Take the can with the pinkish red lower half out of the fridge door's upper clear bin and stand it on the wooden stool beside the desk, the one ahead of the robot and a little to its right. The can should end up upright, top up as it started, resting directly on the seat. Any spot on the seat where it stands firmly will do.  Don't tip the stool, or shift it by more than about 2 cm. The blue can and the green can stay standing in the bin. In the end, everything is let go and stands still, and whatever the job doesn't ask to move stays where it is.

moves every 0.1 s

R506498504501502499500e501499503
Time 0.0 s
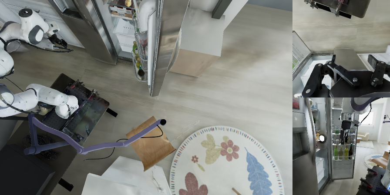C578 R331744404495600506404494526088e310658284

R523492514502507497500e502497510
R551483529505515493500e505494522
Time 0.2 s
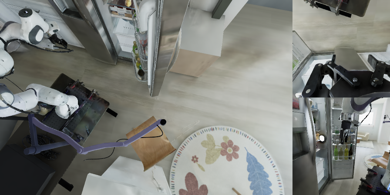C578 R333743406496600508404494529088e310658284

R586472544507524489500e511491537
R621462555509531485500e518489553
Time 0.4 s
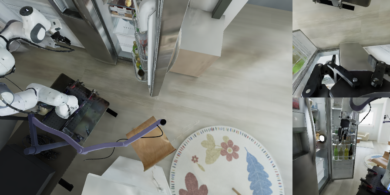C578 R345739411504599513408498540088e311657287

R597471544506525489500e518490547
R615468545507528488500e525491555
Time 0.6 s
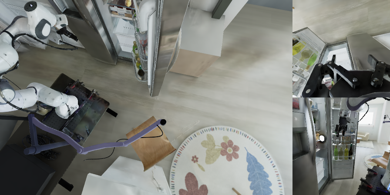C578 R362734416513598517415502552088e313656293

R638463544510534485500e533494560
R612470535508527487500e528496549
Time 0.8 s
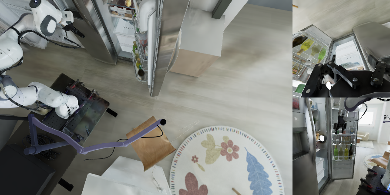C578 R380728421523595519424505565088e316655299

R635466528510531486500e536499553
R653462519512534483500e544503555
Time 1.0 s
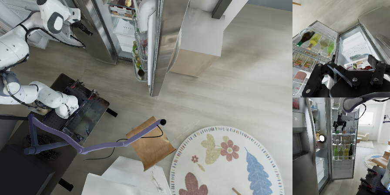C578 R398724424532592520435506575088e320655305

R622469514510527486500e536504543
R636467504510528485500e543507545
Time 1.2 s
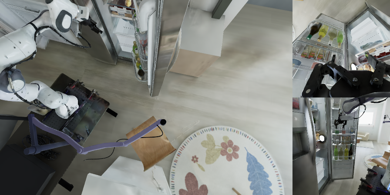C578 R418719424543588520447506585088e325655310

R641466495511529483500e548511543
R609472497509523486500e538510534
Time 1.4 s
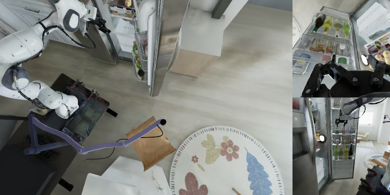C578 R437714421552583518460505592088e330656315

R612474489509522485500e541513533
R605476486508520486500e541514529
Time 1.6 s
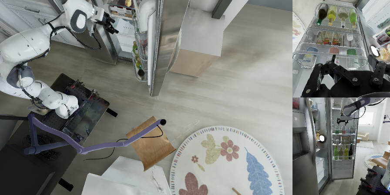C578 R451711419559579515470504595088e335657318

R599476483508519486500e539515525
R578481486506514489500e533513520
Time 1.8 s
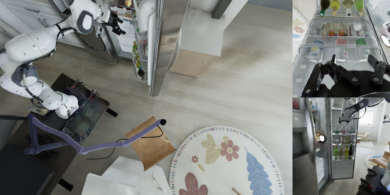C578 R465708414566574512480502598088e340658321

R549488496504508493500e524510515
R525492505502504496500
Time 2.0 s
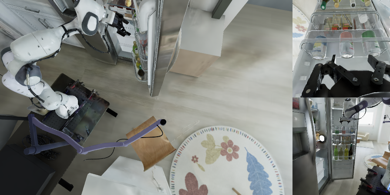C578 R472707412568572511484501599088e343660322

R512494509501502497500
R507494508
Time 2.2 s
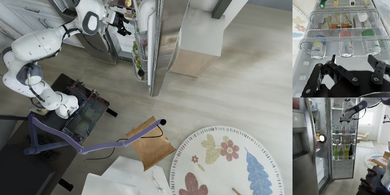C578 R473706413569572511484500599088e343660323

R507495506
R508496504
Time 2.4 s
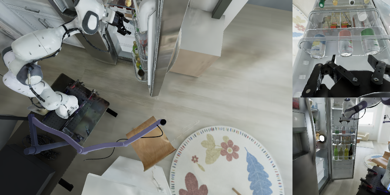C578 R473706414569571511484500599088e343660323

R507497503
R506499502
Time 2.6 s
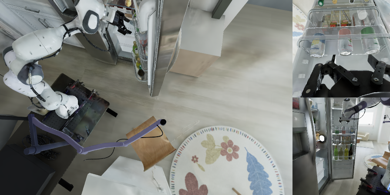C578 R474705414570571511485500599088e344660324

R504500500
hold
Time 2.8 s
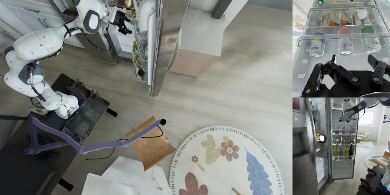C578 R475705415570570511485500599088e345661324

hold
R498500499
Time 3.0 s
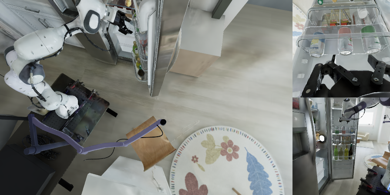C578 R475705415570570511485500599088e345661324

R497500499
R497500498
R498500498
R498500498
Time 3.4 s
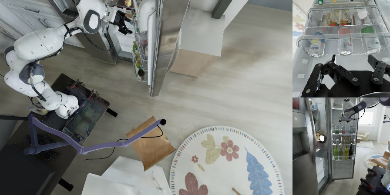C578 R475706415570570510485500599088e345661324

R498499498
R498499499
R498499499
R509509497500498500500
R520519495500496500500
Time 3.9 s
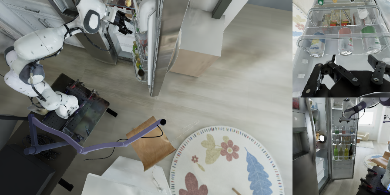C578 R475706414570571510485501599088e345661324

R522521495500496500500
R529529499501494500500
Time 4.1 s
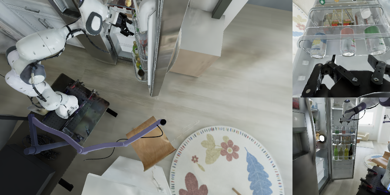C578 R478709412570571509485501599088e347662325

R533534503501493500500
R534534506501492500500
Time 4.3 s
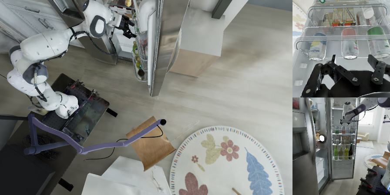C578 R482713412570571510484502599088e349663326

R533532508502494500500
R531526511502495500500
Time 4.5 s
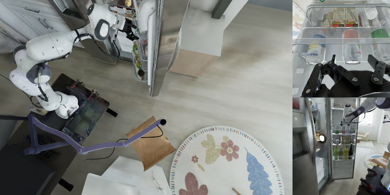C578 R486718411569571511482502598088e352664327

R527520512502496500500
R523515513502496500500
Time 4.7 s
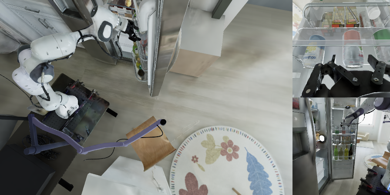C578 R489722412569571511482502598088e355666328

R519510512502496499500
R517508510502496499500
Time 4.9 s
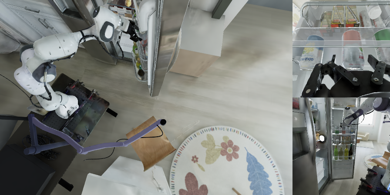C578 R491723413569571511482502598088e357667330

R515507509502496499500
R515507508502496499500
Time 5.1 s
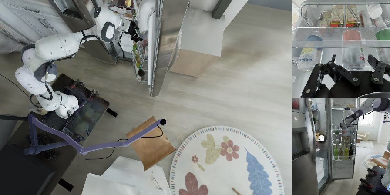C578 R492724413569571511482502598088e358668330

R515507508502496499500
R515508508502496499500
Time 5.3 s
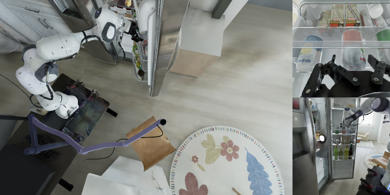C578 R493725413569571511482502598088e358669331

R515508508502496499500
R513506508502496499500
